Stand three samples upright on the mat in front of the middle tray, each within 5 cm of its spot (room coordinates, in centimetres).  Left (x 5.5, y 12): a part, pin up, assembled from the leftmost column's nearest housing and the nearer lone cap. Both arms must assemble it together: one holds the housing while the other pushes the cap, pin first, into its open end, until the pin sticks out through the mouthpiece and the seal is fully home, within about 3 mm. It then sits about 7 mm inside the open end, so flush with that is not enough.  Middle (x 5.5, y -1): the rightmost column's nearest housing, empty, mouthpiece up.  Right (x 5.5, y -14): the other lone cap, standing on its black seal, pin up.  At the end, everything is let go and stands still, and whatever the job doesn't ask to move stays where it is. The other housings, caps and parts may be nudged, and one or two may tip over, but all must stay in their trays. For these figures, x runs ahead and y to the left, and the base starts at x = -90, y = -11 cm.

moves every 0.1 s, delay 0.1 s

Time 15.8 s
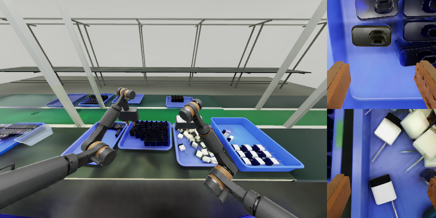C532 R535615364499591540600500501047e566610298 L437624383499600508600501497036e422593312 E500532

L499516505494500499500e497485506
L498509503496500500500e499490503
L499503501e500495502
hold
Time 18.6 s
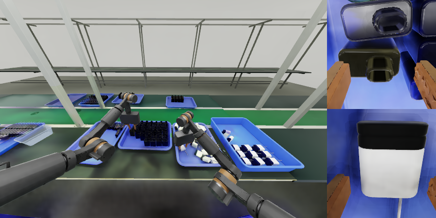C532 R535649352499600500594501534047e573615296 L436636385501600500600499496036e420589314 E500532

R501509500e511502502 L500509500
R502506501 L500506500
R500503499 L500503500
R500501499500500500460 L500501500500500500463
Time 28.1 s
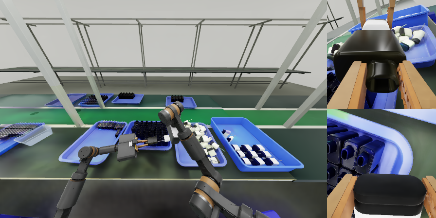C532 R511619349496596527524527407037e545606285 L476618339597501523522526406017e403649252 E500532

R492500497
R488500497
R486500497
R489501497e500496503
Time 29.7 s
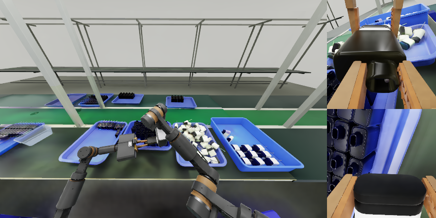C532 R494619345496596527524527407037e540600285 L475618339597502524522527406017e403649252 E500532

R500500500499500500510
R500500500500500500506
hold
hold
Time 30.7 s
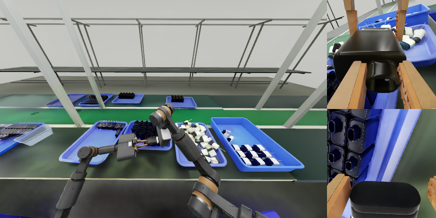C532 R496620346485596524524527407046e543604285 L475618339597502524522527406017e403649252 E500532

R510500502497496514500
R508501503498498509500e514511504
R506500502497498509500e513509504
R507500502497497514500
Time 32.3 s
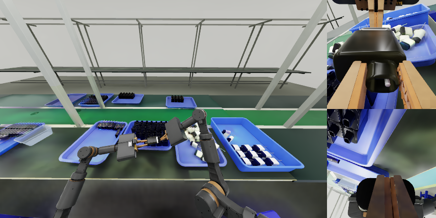C532 R495619345428570502524528407000e553617283 L475618339597502524522527406017e403649252 E500532

R495501499
R497500499
R497500499
R496500499
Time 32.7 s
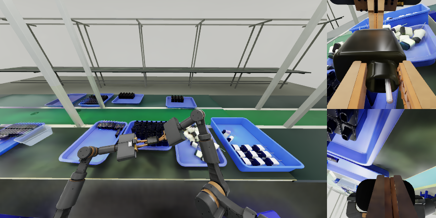C532 R494619345428570503524528407000e554618283 L475618339597502524522527406017e403649252 E500532

R497500499
R497500499
R496500499
R497501499
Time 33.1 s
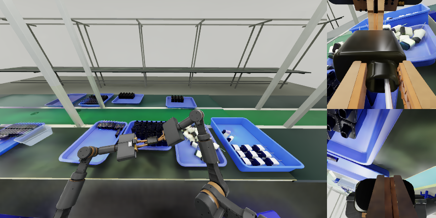C532 R492619345428570503524528407000e553617283 L475618339597502524522527406017e403649252 E500532

R498501500e504501502
R498500500e505501502
R498501500
R497500499
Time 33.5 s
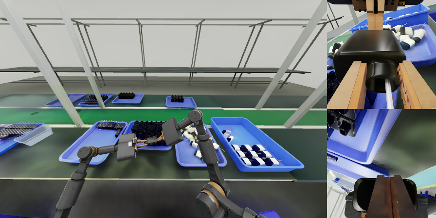C532 R491619345428570503524528407000e554618283 L475618339597502524522527406017e403649252 E500532

R497500499
R497500499
R497500499
R497501499
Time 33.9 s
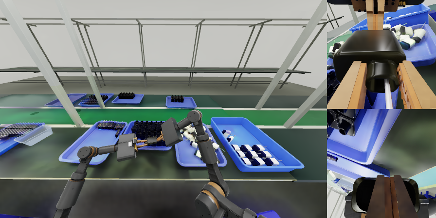C532 R490619344429570503524528407000e553617283 L475618339597502524522527406017e403649252 E500532

R498500500
hold
hold
hold
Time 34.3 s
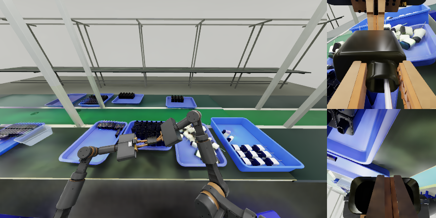C532 R489620344429570503524528407000e553617283 L475618339597502524522527406017e403649252 E500532

hold
R505501501501499496500 L496501499496497504490
R511501502503497492500 L492501499493495508490
R512500504504496491516 L491501498492494510490
R512501505504496491516 L491501498492494510490
R512502506504496492510 L491500497492494509490
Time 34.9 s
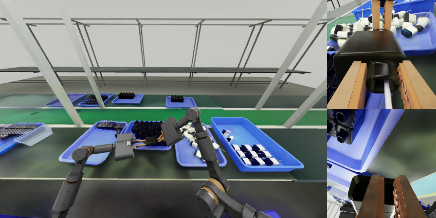C532 R493620345436577502531528409011e554615286 L472619339594516530527519406017e402649252 E500532

R511503506504496492500 L491501498492494510490
R511504506504496491500 L491500498492494510490
R511504507503496491500 L491500498492494509490
R511504507503496491500 L491501499492494509490
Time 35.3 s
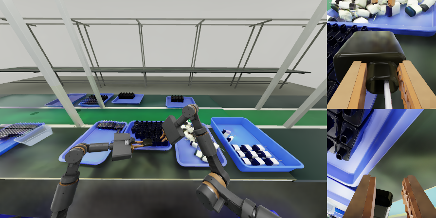C532 R498622347447584503540529413016e556612290 L468620338587535535534510407017e402648256 E500532

R511504507504497491500 L491501499492494510490
R510504507504497491500 L491500499492495510490
R510504507504496491500 L491499499492495509490
R510504507504496491500 L491500499493494510490
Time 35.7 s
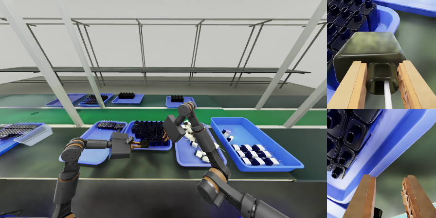C532 R502623350458591506549528417016e558609294 L464621337577553536541503409017e402645264 E500532

R510504507504496491500 L491500499493494510490
R511505508504496491500 L492500499492494509490
R511505508503496491500 L491500499492494510490
R510504507503496491500 L491500499492494510490
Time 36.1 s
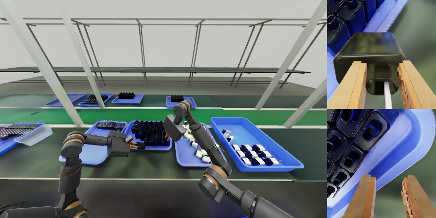C532 R507626354471595509558525422016e559606296 L459622336564568536550498413017e403641274 E500532

R510504507504496492500 L491500499492494509490
R510505508504496492500 L491500499492494509490
R510505508504497491500 L491500499492494510490
R510504507504497491500 L491501498492495510490
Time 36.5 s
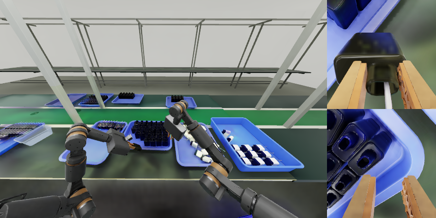C532 R511628357483598513565521427016e560604298 L454623335549582531559495419017e406635283 E500532

R510504507504496491500 L492501499492494509490
R510505507504496491500 L492501499492494510490
R510505507503496491500 L491501498492494510490
R510505507503496491500 L491501498492494509490
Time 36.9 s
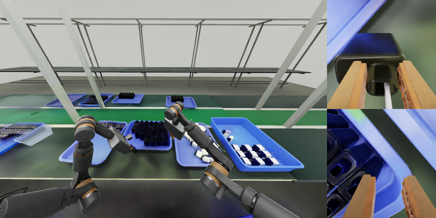C532 R516630360496598518572515433016e560603299 L450624334533592523567494426017e410629290 E500532

R510505507504496491500e495501496 L492502498492494509490
R510505507504496491500e494502495 L492503498492494510490
R508506506503496492500 L492503498491494510490
R509506507503496492500 L492503498491494509490
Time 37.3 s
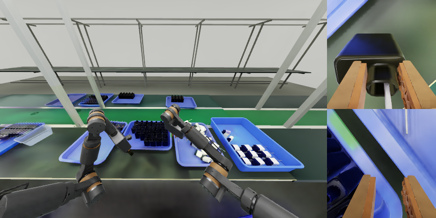C532 R520631363507597524577510437016e559603298 L447625333519597514574495432017e413624294 E500532

R510505506504496491500 L492503498492494510490e499490510
R510505506504497491500 L492504497492494510490e497490510
R509506507503497491500 L491505497492494510490
R509507506502498495500 L493505498495497505490
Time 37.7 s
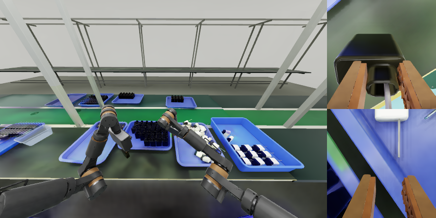C532 R524634366519593531582502443016e560604298 L442627331501600500581499442017e415620298 E500532

R508507505e500507496 L495505498
R506504504e497504496 L496504498
R503504502 L496504498e485500502
R505505503 L496505498e482500503
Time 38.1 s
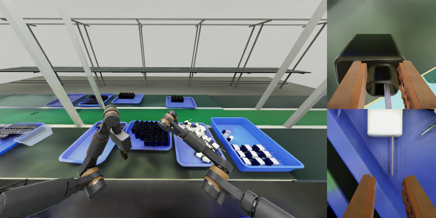C532 R527636368522592533583500444016e560606297 L441629331499600497582499443017e414620298 E500532

R505505503 L494504499
R505505503 L496504499
R505505503 L498505498
R504504502 L498504498e487500501
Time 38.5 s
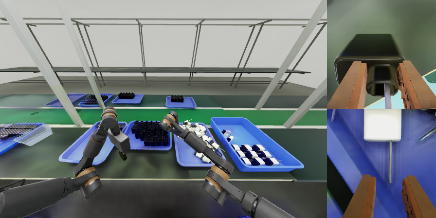C532 R529638370522592533583500444016e561607297 L439631330499600498582500443017e409621298 E500532

R503504502 L497503498e485498503
R502503502e496502496 L496503499
R502502501e495502496 L498503500
R501503500 L498503499
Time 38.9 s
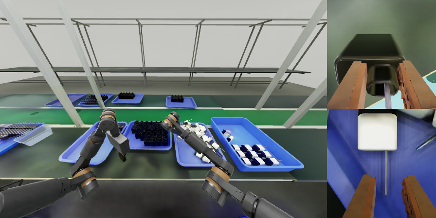C532 R531639371522592533583500444016e562608296 L438632329499600497582500443017e404621298 E500532

R502503501 L498503499e488498502
R502502501 L498503499e485497503
R502502501 L496503499
R502502502 L498502499
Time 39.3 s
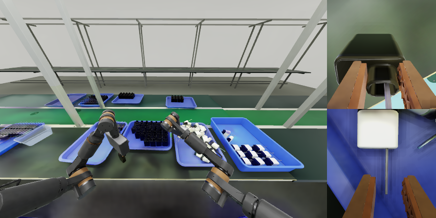C532 R531640371522592533583500444016e562608296 L437634329499600497582499443017e401621299 E500532

R502502501 L499502499
R502503501 L499503499e489497502
R502503501 L499503499e487496503
R502502501e496502497 L497503499
